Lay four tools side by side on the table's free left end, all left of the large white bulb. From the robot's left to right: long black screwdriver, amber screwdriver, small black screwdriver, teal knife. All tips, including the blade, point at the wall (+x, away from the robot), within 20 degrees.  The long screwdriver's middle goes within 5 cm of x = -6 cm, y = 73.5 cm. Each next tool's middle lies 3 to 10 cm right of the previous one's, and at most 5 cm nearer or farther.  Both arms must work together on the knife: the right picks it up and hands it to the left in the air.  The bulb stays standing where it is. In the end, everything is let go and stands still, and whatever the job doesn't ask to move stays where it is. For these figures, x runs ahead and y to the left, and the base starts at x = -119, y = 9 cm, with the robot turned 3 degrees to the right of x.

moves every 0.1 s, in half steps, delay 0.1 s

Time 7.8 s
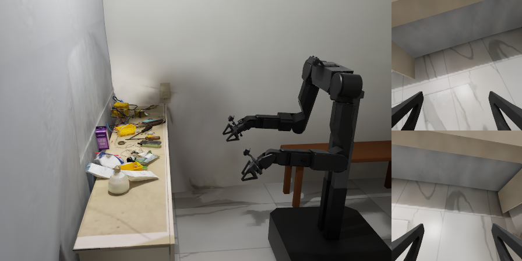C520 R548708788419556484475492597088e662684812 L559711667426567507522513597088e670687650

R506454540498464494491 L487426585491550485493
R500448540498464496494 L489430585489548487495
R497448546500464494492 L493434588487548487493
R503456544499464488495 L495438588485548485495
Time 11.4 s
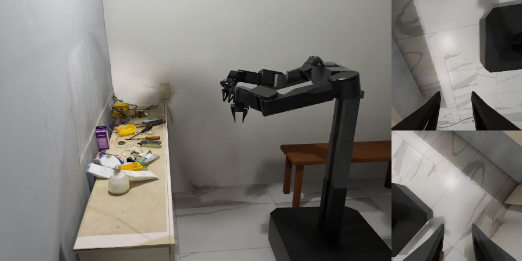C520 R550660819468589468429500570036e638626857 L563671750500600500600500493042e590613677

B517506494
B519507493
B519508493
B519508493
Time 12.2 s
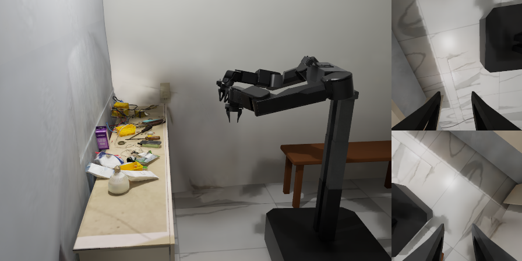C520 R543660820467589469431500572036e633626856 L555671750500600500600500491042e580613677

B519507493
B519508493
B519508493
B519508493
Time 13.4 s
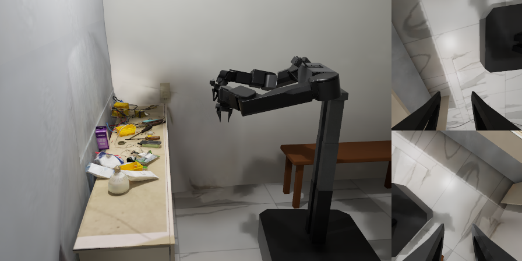C520 R533660821466589470434500575036e624626853 L541671751500600500599500486042e563613677

B519508493
B519507492
B520507492
B520507492
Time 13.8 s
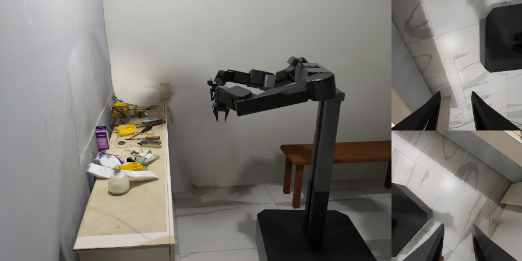C520 R530660822466589471435500576036e621626853 L537671752500600500599500485042e558613677

B520508493
B519508493
B519508493
B519508493
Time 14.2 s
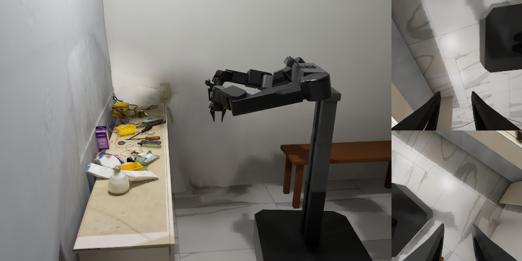C520 R526660823465589471436500577036e618626852 L532671752500600500599500483042e552613677

B519508493
B519508492
B519508492
B519507492
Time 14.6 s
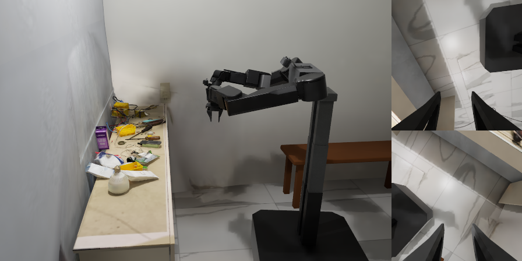C520 R523660823465589472438500578036e615626851 L528671753500600500598500482042e547613678

B519507493
B519507493
B519508493
B519508493
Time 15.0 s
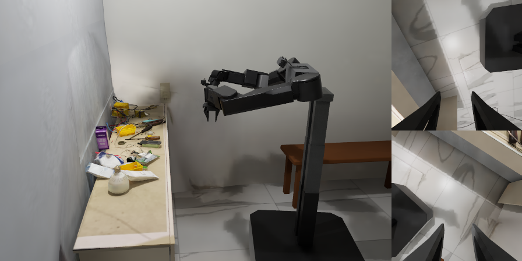C520 R519660824464589472439500579036e612626851 L524671754500600500598500480042e541613678

B519508493
B519508493
B519508492
B519508492
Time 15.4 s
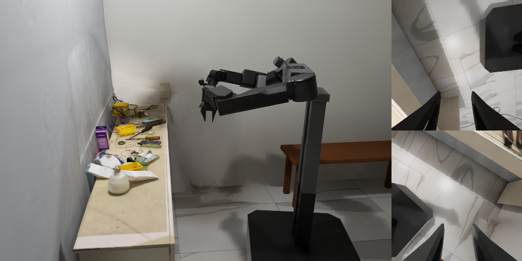C520 R516660825464589473440500580036e609626850 L519671754500600500598500479042e536613679

B519507492
B519507493
B519507493
B519508493
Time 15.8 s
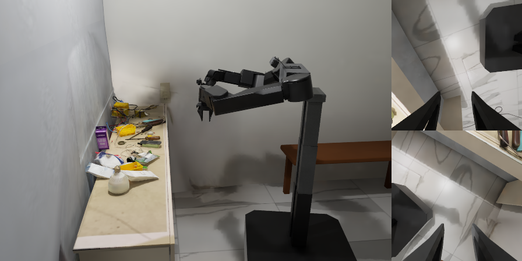C520 R513660826464589473441500581036e606626850 L515671755500600500597500478042e530613679

B519508493
B519508492
B519508493
B519508493
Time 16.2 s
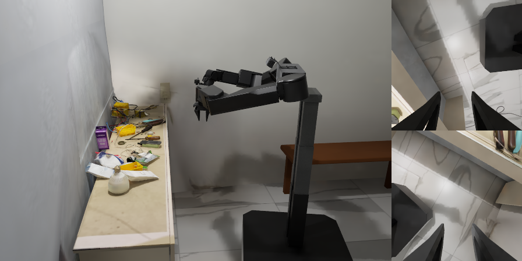C520 R510660827463589474442500582036e603626849 L511671756500600500597500476042e525613680

B519508492
B519508493
B519508493
B519507493
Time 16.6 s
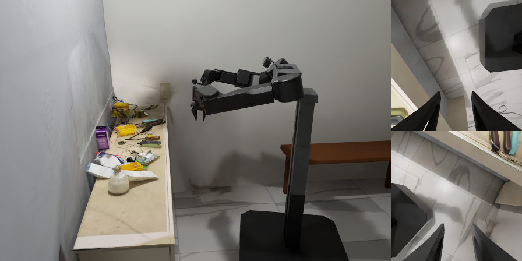C520 R506660828463589475443500582036e600626849 L506671757500600500597500475042e519613681

B519507493
B519507492
B519508492
B519508492
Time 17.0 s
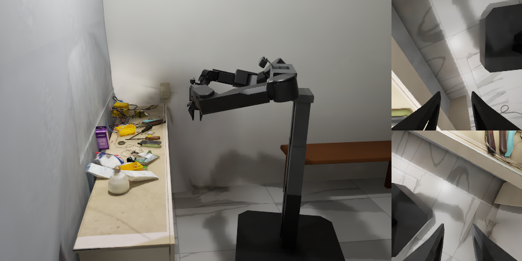C520 R503660829462589475445500583036e597626849 L502671758500600500596500473042e514613682

B519508493
B519508493
B519508493
B519508493
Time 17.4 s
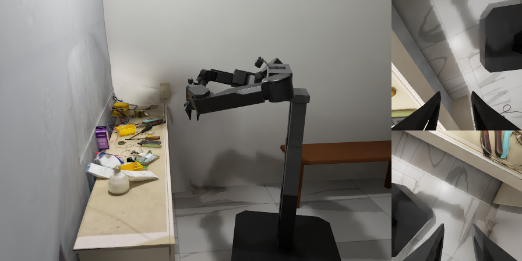C520 R500660830462589476446500584036e594626848 L498671759500600500596500472042e508613683

B519508493
B519508493
B519508492
B519508492
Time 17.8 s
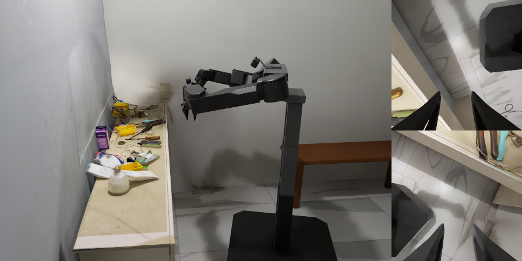C520 R496660831462589476447500585036e591626848 L493671760500600500596500470042e503613684

B519507492
B519507493
B519507493
B519508493
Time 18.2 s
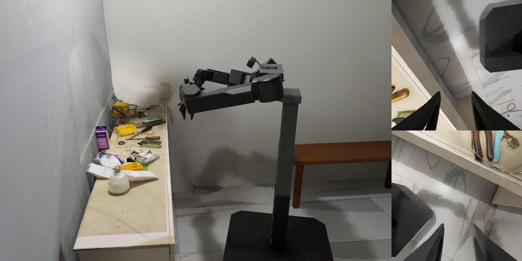C520 R493660832461589477448500586036e588626848 L489671762500600500595500469042e498613685

B519508493
B519508493
B519508493
B519508492
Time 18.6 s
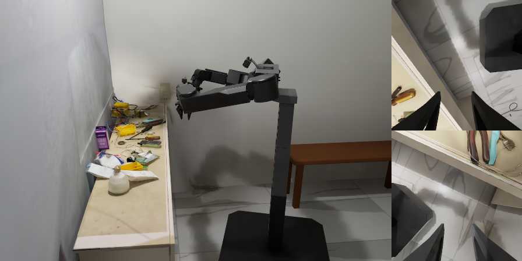C520 R490660833461589477450500586036e585626848 L485671763500600500595500468042e492613686

B519508492
B519508492
B519508493
B519508493
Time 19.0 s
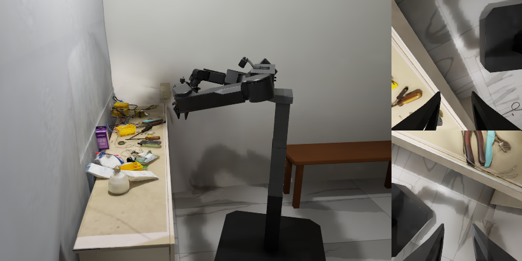C520 R487660835461589478451500587036e582626848 L480671764500600500594500466042e487613687

B519508493
B519508493
B518508493
B518508493
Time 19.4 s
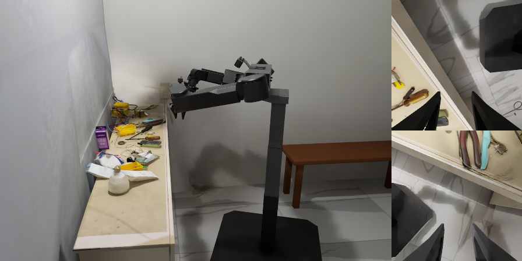C520 R483660836460589478452500588036e579626847 L476671766500600500594500465042e481613688

B518507492
B519507492
B519507492
B519508493
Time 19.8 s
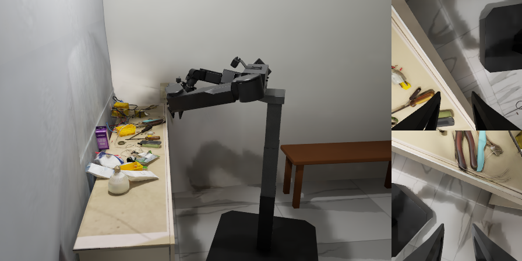C520 R480660837460589479454500589036e576626847 L472671767500600500593500463042e476613690

B519508493
B519508493
B519508493
B519508493
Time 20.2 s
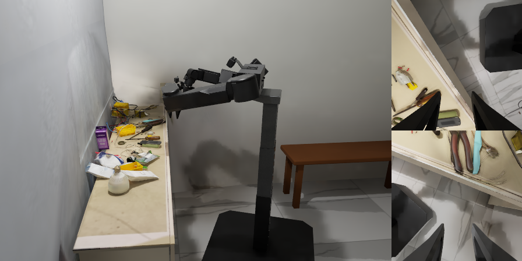C520 R478660839460589480455500589036e574626847 L468671769500600500593500462042e471613691

B519508493
B519508492
B519508492
B519507492
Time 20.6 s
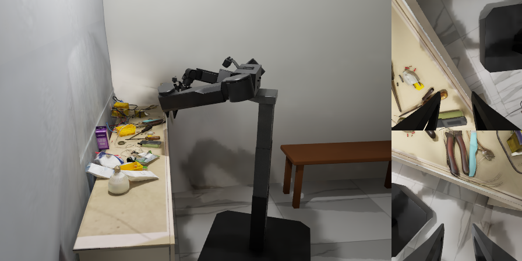C520 R474660840460589480456500590036e570626847 L464671770500600500592500461042e465613693

B519507493
B519507493
B519507493
B519507493
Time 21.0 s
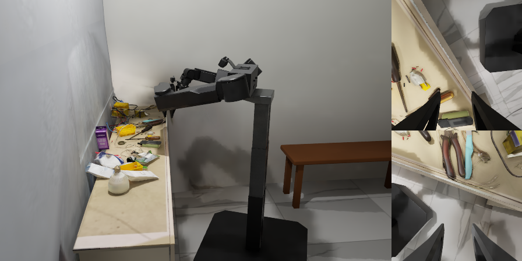C520 R471660842459589481457500590036e567626847 L460671772500600500591500459042e460613694

B519507493
B519507493
B519507492
B519507492
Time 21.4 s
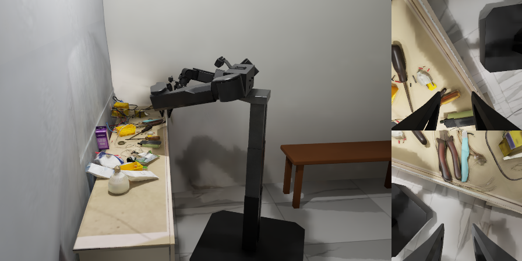C520 R468660843459589481459500591036e564626847 L455671773500600500591500458042e455613696

B519507492
B519506492
B519506493
B519506493
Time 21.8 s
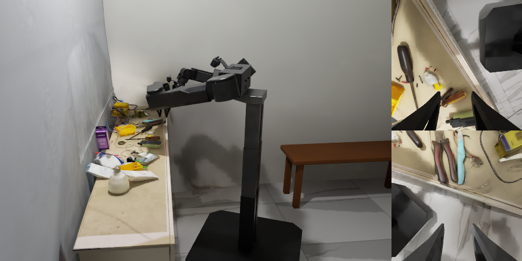C520 R465660844459589482460500592036e561626847 L452671775500600500590500457042e450613698

B519506493
B520506493
B520505493
B520505493
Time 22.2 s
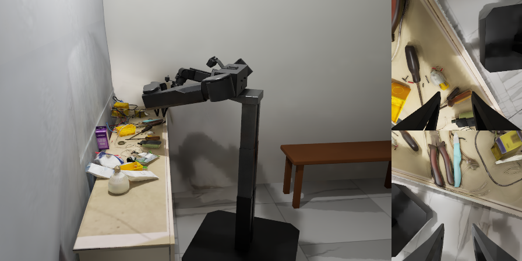C520 R462660846458589483461500592036e558626847 L447671777500600500590500455042e445613699

B520505493
B520505492
B520506492
B520506492
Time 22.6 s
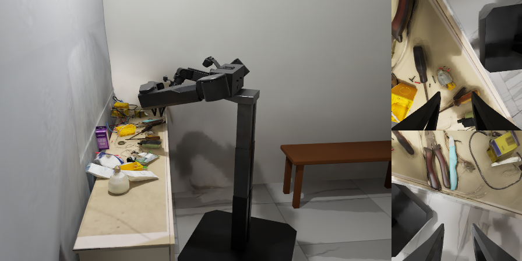C520 R459660848458589483463500593036e555626848 L443671779500600500589500454042e439613701

B520506493
B520505493
B520505493
B519505493
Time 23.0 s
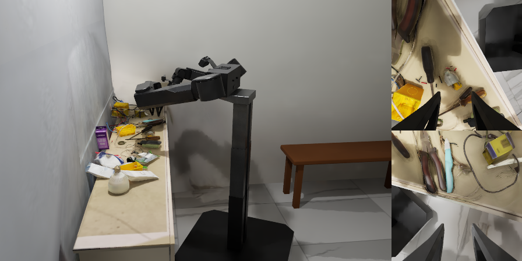C520 R456660849458589484464500593036e552626848 L439671780500600500588500453042e434613703

B519505493
B519506493
B520506492
B520506492
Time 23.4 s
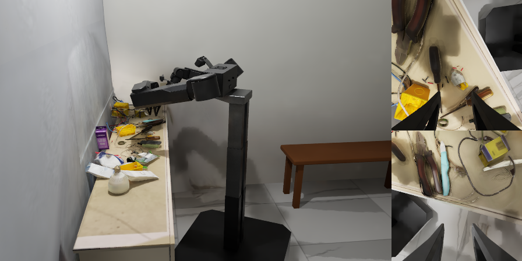C520 R453660851458589484466500594036e549626848 L435671782500600500588500452042e429613705

B520505492
B520505493
B515504495
B510502497
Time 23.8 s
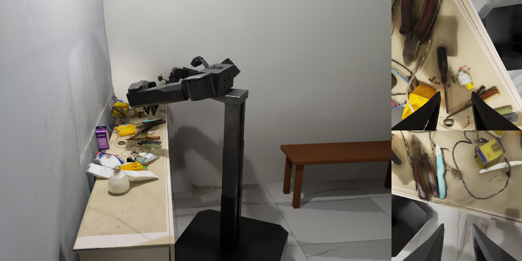C520 R450660853458589485467500594036e547626848 L432671785500600500587500450042e425613707

B506501499
hold
hold
hold
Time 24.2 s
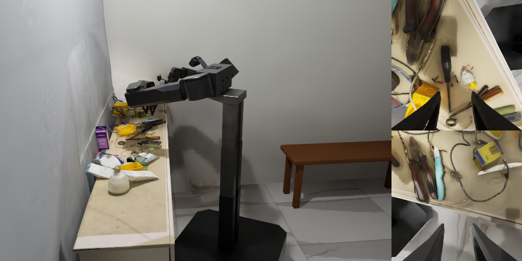C520 R449660853457589485467500594036e545626849 L430671785500600500587500450042e423613708

hold
L493506514
L487514525
L484542529
L485566526e525490548
L488572514497494499500e522490541
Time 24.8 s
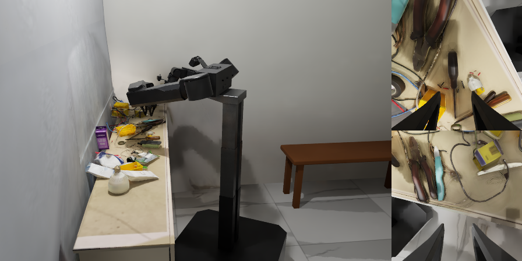C520 R449660853457589485467500594036e545626849 L429678791502600503586500450042e426613713

L483566501493496505500
L486546504
L496544502
L504542498
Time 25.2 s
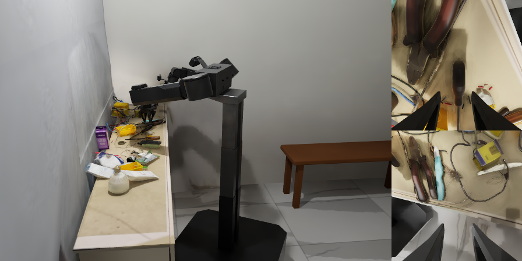C520 R449660853457589485467500594036e545626849 L426687791499600502587501451042e429614718

L504536498
L502526499
L502524499e510500513
L504520498e510500513
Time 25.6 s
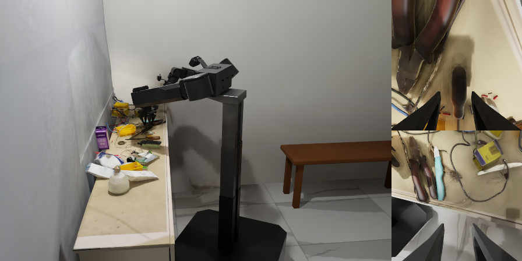C520 R449660853457589485467500594036e545626849 L426693791500600502587501451042e430616719

L502514499
L503510501
L501510502
L502508499
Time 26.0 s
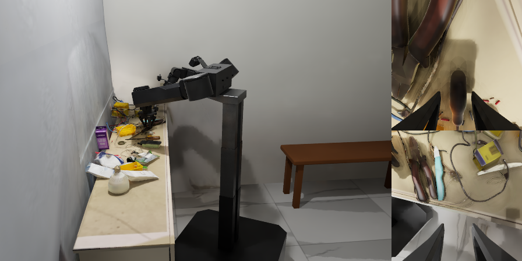C520 R449660853457589485467500594036e545626849 L426694791500600501587501451042e431616720

L503508501
L504508500
L504508500
L506506498
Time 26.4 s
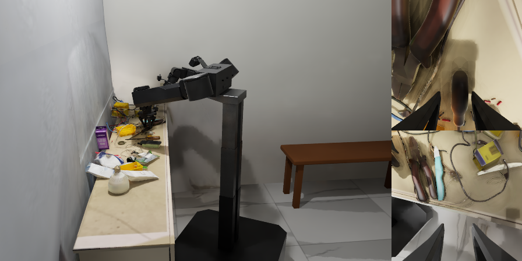C520 R449660853457589485467500594036e545626849 L426694791500600501587501451042e431617721

L504506498
L504504500
hold
hold
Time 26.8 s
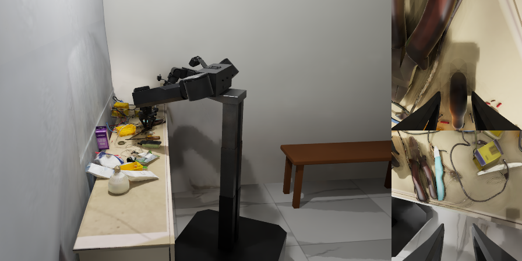C520 R449660853457589485467500594036e545626849 L427695791500600501587500451042e431617721

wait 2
L501498497
L505498496
L505498496500500500460
L506498498499502498460
L503498497499502498474
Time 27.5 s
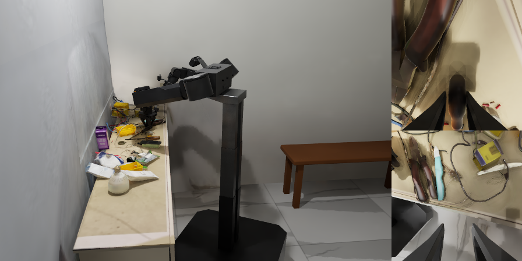C520 R449660853457589485467500594036e545626849 L427696792500600501587500451022e431617721

L501498497500500500478
L499498498500498500478
L501498497500500500478
L501486497
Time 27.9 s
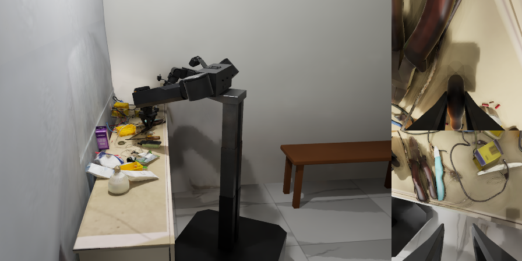C520 R449660853457589485467500594036e545626849 L427696792500600501587500451022e431617720

L501474497
L499446503
L500422506
L494414511
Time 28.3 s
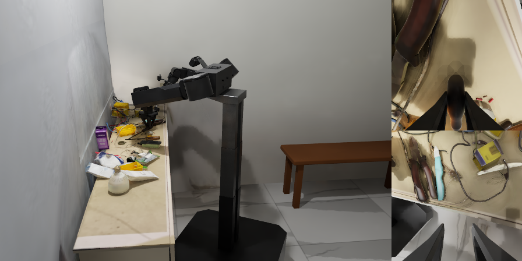C520 R449660853457589485467500594036e545626849 L428690789501600498587498452022e430615719

L494426511
L500458506
L500476506e499474503
L498484505e500478504
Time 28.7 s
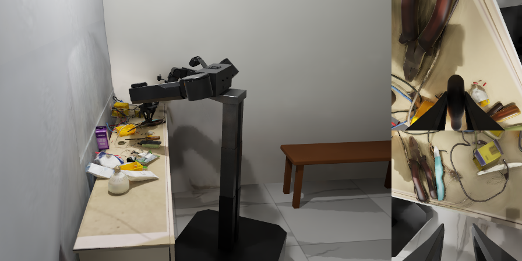C520 R449660853457589485467500594036e545626849 L429683791502600500587498451022e428611717

L490484502
L495488504
L495488504
L495488504
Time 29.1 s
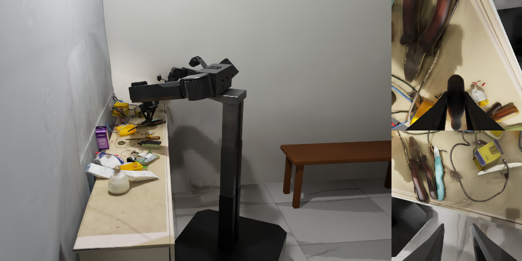C520 R449660853457589485467500594036e545626849 L428682791501600500587499451022e428609718

L497490503
L501494502
hold
hold
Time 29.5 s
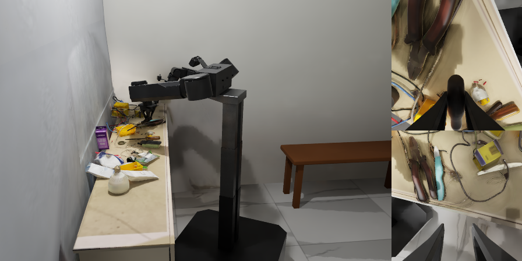C520 R449660853457589485467500594036e545626849 L428681791500600500587500451022e427608717

L502486495
L501472487501502502490
L501462465503504503490
L501460445507506506490e465452437
L509462424509510507490e458446416
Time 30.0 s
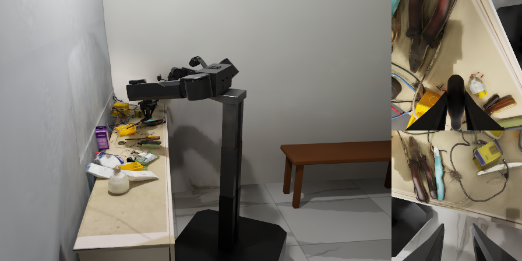C520 R449660853457589485467500594036e545626849 L427676786498600503587503451022e424604710

L512464406505516513490
L521474396506516510490
L525480390508516510490
L525478383509516511490
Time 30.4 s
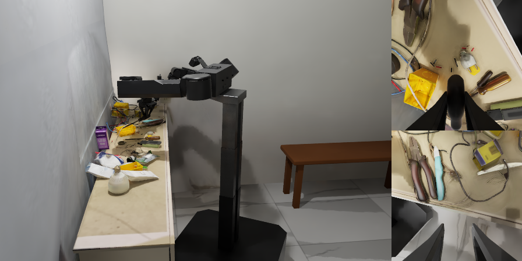C520 R449660853457589485467500594036e545626849 L427670769489599508583514446022e417597693

L525478379509514511490e484468381
L526482376509514511490e492472378
L524482373509514516490
L527488369510512513490
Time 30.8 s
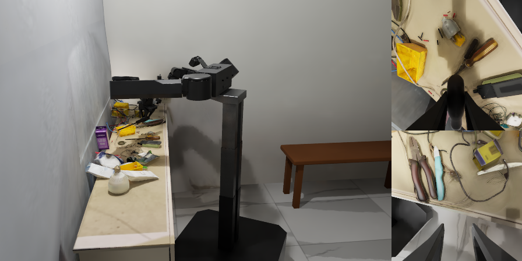C520 R449660853457589485467500594036e545626849 L429666743477596518575530441022e415593665

L531490368509512511490
L527490369509508511490
L526492370510506513490
L526496370510502513490
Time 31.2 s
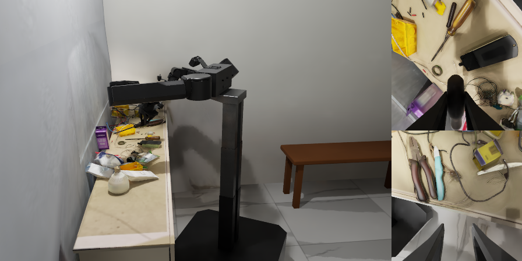C520 R449660853457589485467500594036e545626849 L430663718465590528566544440022e421593636

L530500370507500512490
L532506374505498513490
L530508377505496513490e617514360
L529510379505494511490e633506368
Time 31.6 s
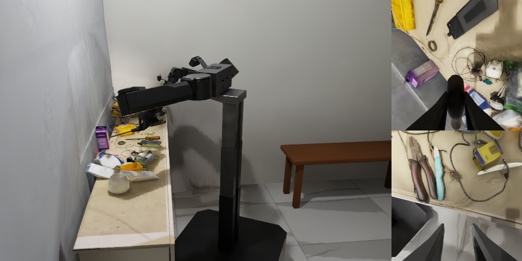C520 R449660853457589485467500594036e545626849 L433663693453582534558557442022e440593607

L524506381503490512490
L520504387501490513490
L524510386500490511490
L527516378496488506490
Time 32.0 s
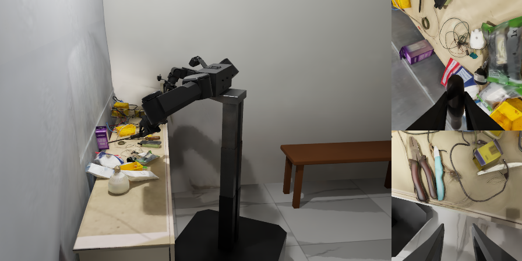C520 R449660853457589485467500594036e545626849 L435663670441573534552567446022e469591587

L526514376495488504490
L520512372493490505490
L515518361490488502490e617430499
L515518355488490497490e594422512
